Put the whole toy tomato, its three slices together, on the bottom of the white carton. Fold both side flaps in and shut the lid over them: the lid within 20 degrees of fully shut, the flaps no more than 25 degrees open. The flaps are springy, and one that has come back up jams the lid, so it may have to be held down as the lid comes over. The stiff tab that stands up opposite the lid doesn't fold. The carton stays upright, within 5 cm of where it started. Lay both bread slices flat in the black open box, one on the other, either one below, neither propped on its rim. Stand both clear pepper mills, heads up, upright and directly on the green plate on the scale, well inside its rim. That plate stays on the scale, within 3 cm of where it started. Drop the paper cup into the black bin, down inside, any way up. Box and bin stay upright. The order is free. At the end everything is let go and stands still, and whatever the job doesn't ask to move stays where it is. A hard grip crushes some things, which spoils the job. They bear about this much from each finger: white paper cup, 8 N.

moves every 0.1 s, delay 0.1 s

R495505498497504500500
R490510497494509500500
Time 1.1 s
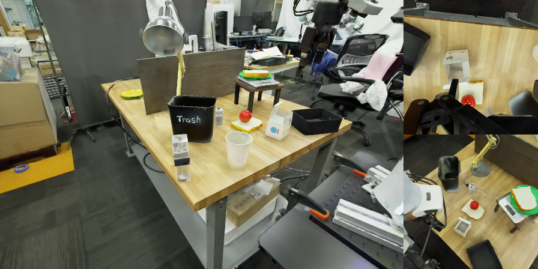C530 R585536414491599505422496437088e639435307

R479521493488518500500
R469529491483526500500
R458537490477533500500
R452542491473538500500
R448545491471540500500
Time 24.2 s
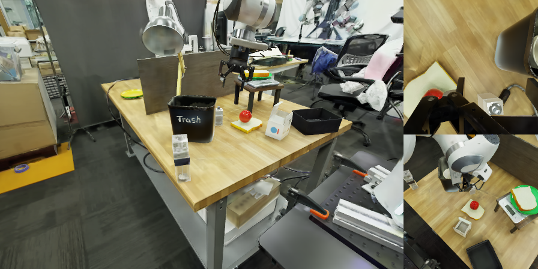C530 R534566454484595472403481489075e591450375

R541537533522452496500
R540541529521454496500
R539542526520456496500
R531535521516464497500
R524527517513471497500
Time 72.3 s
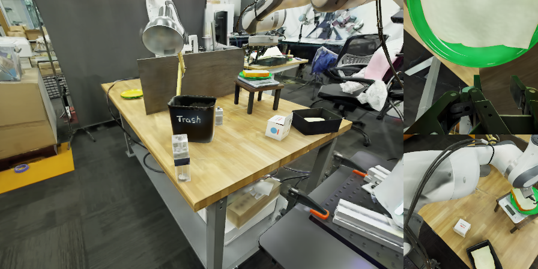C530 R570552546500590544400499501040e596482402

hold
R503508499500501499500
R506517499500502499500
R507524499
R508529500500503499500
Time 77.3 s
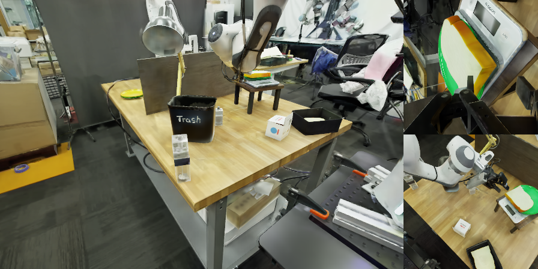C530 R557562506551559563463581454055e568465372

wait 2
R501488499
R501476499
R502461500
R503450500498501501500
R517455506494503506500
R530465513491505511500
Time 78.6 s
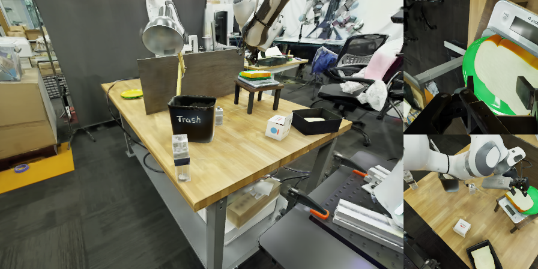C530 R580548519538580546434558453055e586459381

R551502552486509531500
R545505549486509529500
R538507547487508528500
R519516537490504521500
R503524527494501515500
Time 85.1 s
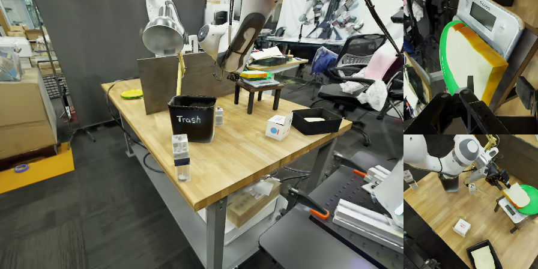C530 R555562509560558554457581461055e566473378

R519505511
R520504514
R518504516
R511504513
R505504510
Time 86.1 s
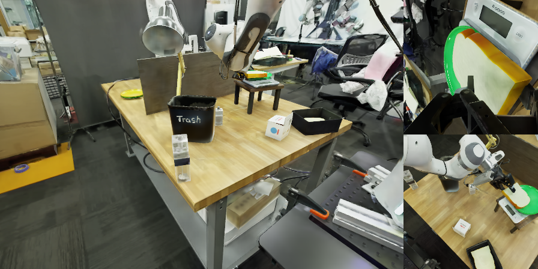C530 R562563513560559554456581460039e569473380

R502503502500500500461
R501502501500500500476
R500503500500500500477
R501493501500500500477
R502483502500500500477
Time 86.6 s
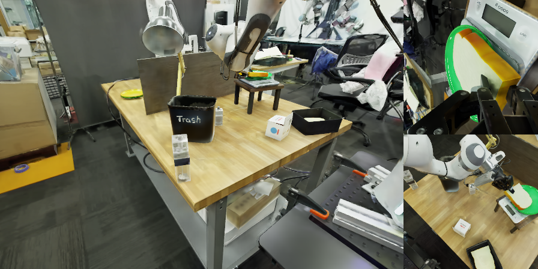C530 R562563514560558554457581461023e569473380

R505472502
R507462501
R512453495499500501479
R518447489499501501482
R521450483498501501485
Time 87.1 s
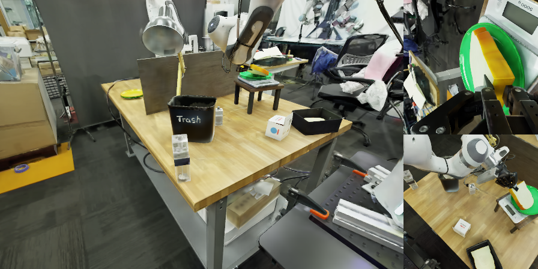C530 R565551517560558556458582461015e571468379

R523454478498501501485
R517468479498501500485
R510480481
R504490484
R500494487
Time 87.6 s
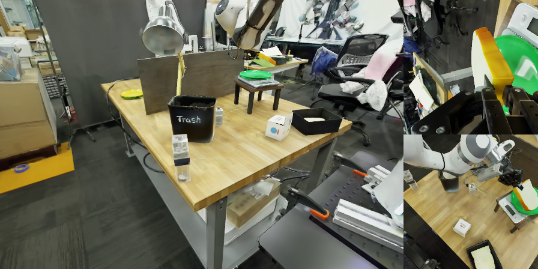C530 R571541514559559555456581460015e576460375

R499494489
R499492491
R501492493
R502493496
R503496498
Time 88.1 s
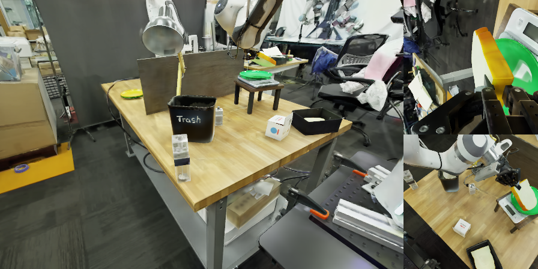C530 R570540511560559555457581459015e576458373

R502499500
hold
R500502502
R499502502
R499501502
R499501502
R499501502
R499501502
R499501502
R499501502
R499501502
R499501502
R499501502
R499501502
R499500502
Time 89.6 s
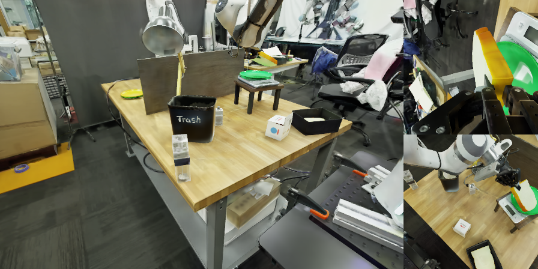C530 R571540511560559554457581460015e576458373

R498500502
R498499502
R499499502
hold
hold
hold
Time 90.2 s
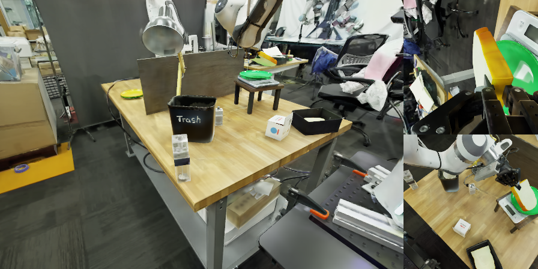C530 R571540511560559554457581460015e576458373

hold
R507503492501502502490
R514506484501503503490
R529512465502505506490
R542516448502506508490
R552519430502507512490
R557520417501507514490
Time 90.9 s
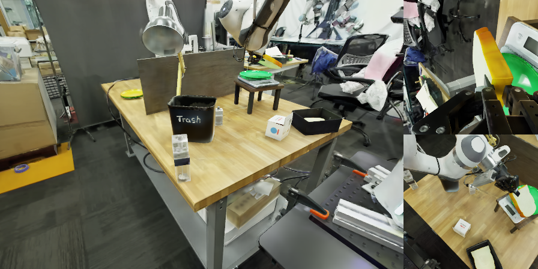C530 R581544505562557553452582469015e580453370

R557522408500507516490
R556524405500507517490
R553530405500507518490
R550534407500506518490
R546542411500506518490
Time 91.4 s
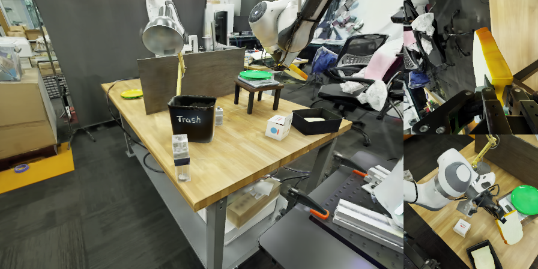C530 R605551480560562550438576480015e594440359

R542547414500506517490
R535550426499505515490
R530550438499504513490
R525550459499503510490
R522551475499502508490
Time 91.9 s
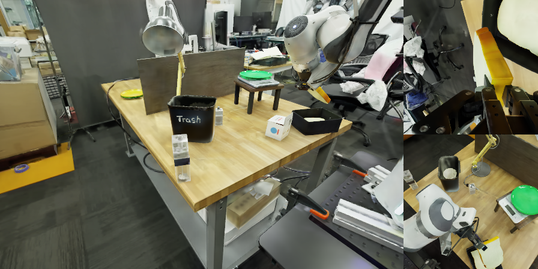C530 R621568457555569548427567487015e604436356

R517546487498501505490
R514543494498500502490
R509537498
R505531501
R500522500e485513517
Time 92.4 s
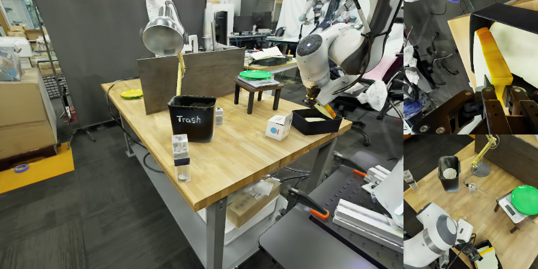C530 R628582454553570547425565487015e597440363

R498514499
R497507498499500503490
R497503497499500503490
R497501496499500503540
R497501495499500503540
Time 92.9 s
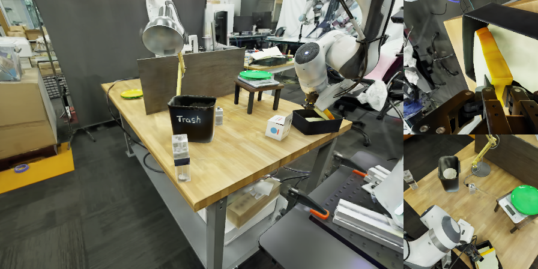C530 R628585455553570547425565487015e594444367

R496506495494503504540
R495510495490506506535
R494515495484509507523
R494518497480510508511
R494521498478510508500
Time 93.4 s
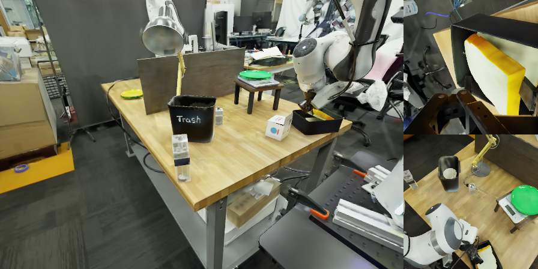C530 R626589453551580533419557487060e596444369

R495523498477511508500
R496512497482508505500
R494502496486505503500
R492489494491503501500
R489479491494501500500
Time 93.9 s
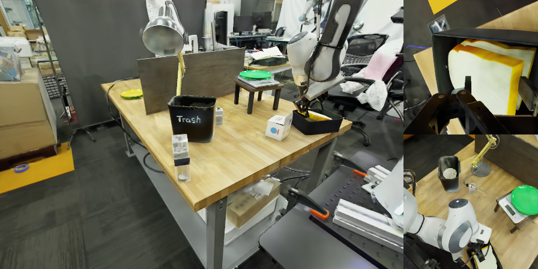C530 R624592455546588512413548486060e601445372

R487472489495500500500
R487468487495500500500
R490476486495500501500
R492486485495500501500
R494495484495500501500
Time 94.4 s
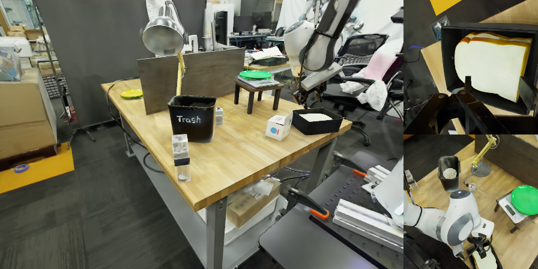C530 R621583456547588512413548487060e603442368

R495501482495500500500
R496503482494500500500
R495502483495500500500
R495501486496500500500
R497499491
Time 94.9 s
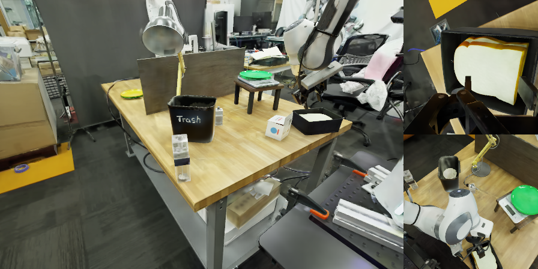C530 R620583453547588509413548485060e603441367

R500498495
R502497499
R503498501
R502499501
hold
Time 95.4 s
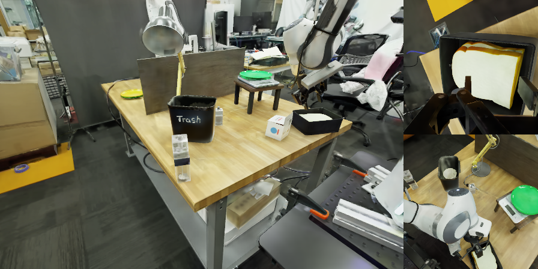C530 R620583452547588508413547484060e604440366

hold
hold
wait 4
R499491501500499501500
R498480502
R484477505499493504500
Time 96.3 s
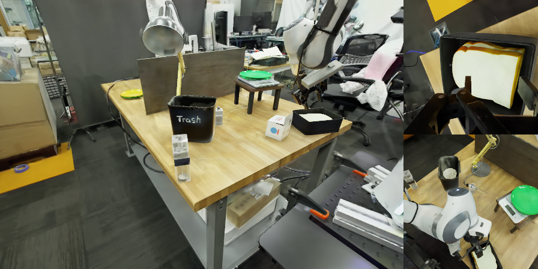C530 R620582452546588508413547484060e604440365

R471475507498486506500
R447483511497476511507
R427491514497467514507
R413499517497461517507
R409503519497459518500
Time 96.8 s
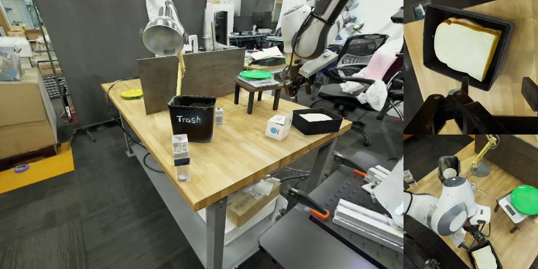C530 R600576456530594516417534456067e606438361

R409505521496458519500
R412506526497457519500
R413507531498457518500
R411509535498457518500
R408511536498457519500
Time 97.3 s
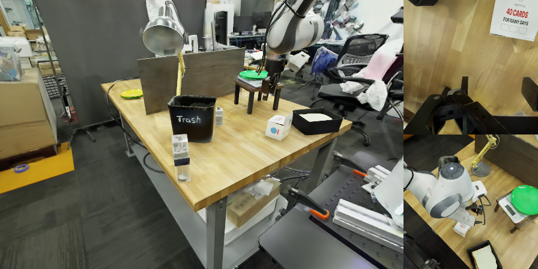C530 R565575459494598517449511415067e604440365

R406512537497458519500
R413512535496462518500
R420511533496466517500
R436509530496474515500
R450507526497480513500
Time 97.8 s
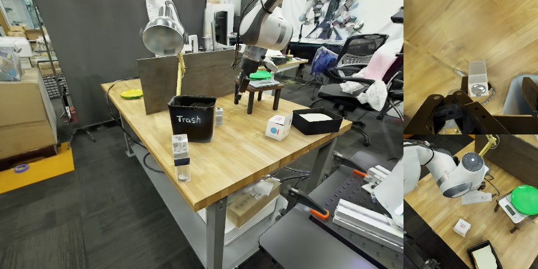C530 R534577466470595503496502400067e603449379

R469505521497489509500
R482502517498495506500
R491500513499499504500
R494498510499500504500
R496498509499500503500
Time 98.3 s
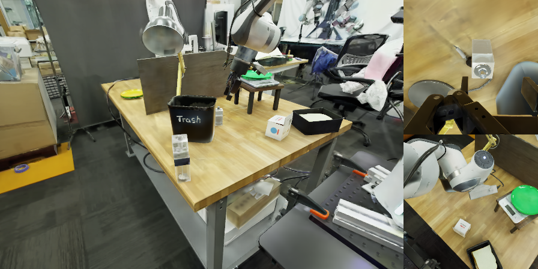C530 R527579469465594499506501400067e603455386

R496498508499500503500
R498499508499501503500
R499501507
R499502504
R498502501
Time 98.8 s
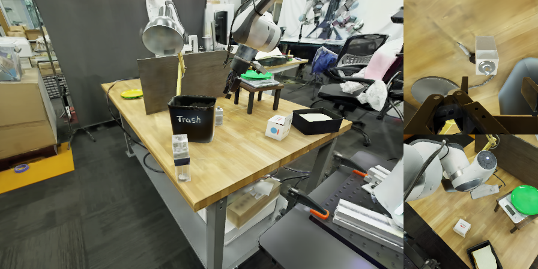C530 R527578471462593498505500400067e604456388

R498501499
R498499498
R500498499
R501498499
R502499499
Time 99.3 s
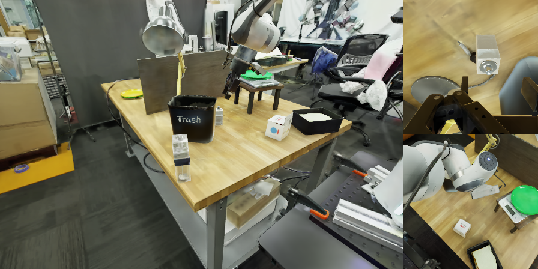C530 R526579472462592498505500400067e605457388

R502499499
R502499499
R502499499
R502499499
R502499499
R502499499
R502499499
R502499499
R502499499
R502500499
R501501498
R501501498
R500501498
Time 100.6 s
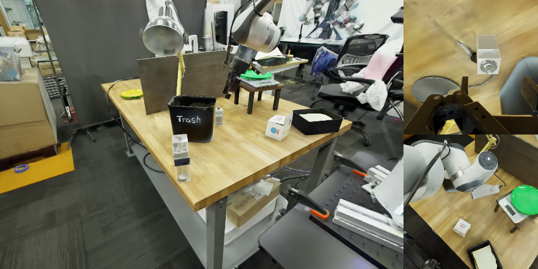C530 R526578471462593498505500400067e605457388

hold
hold
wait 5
R496511501
R492521501
R486536501
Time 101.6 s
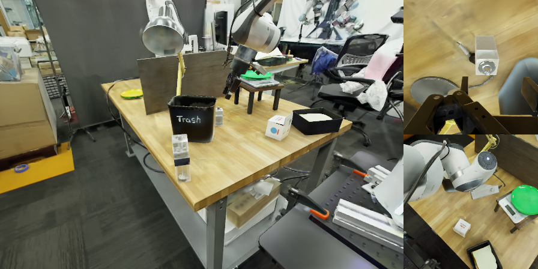C530 R526579470463593497506499400067e604458389

R481548503
R480550505
R480546507
R482539511
R483533513
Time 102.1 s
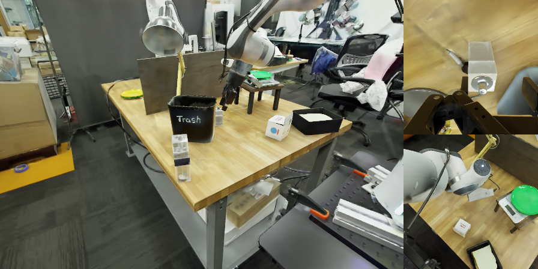C530 R522593468463593497506499400067e601464393

R487523513
R490515513
R493509512
R495506511
R495505510501501500460
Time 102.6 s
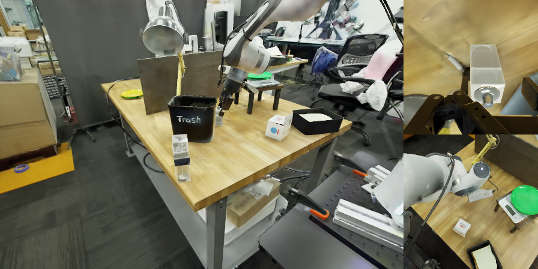C530 R520598468462593497506499400067e599468395

R495506510501501500460
R495506508501501500460
R496506506501500500460
R497496503500500500462
R499487500500500500462
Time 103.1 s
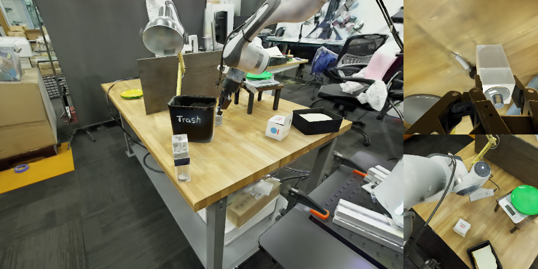C530 R519598471463593498505500400038e599469396

R500474499500500501462
R501462498
R502448496
R505438493e508462475
R508440491e508462474
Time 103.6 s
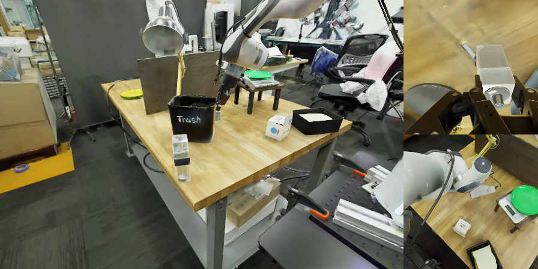C530 R516589474462592501504502400038e599466394

R509445488497499499490
R510462487497500499490
R510477486497500500490
R510488486497500500490
R510494486496500500490
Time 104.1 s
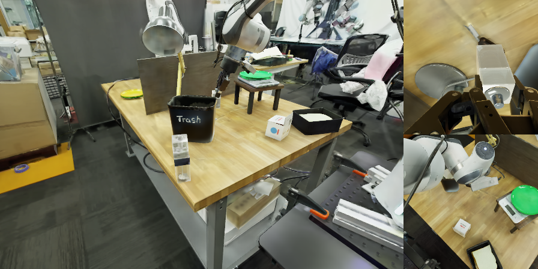C530 R516577474463593501506503400038e600460390

R510493487496500500490
R509492488497500501490
R508491490
R506491492
R504493494
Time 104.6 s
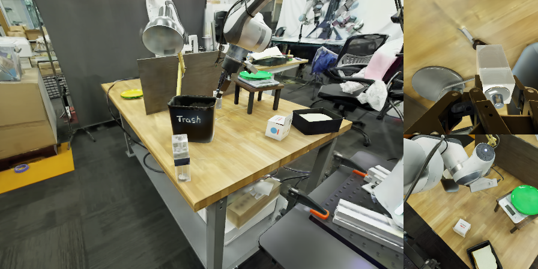C530 R518577472463593498504500400038e600459389

R502497496
R499500499
R498502500
R497503502
R497502503
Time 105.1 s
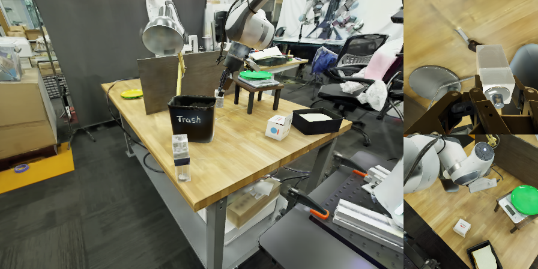C530 R519575470463593498506500400038e601457387

R497502503
R497502503
R497502503
R497502503
R497502503
R497501503
R498500504
R498500504
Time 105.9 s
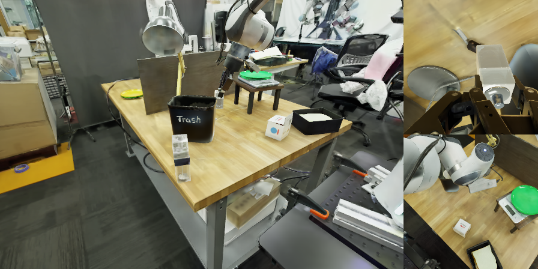C530 R519576470462593497506499400038e601457387

R499500503
R499500502
hold
hold
hold
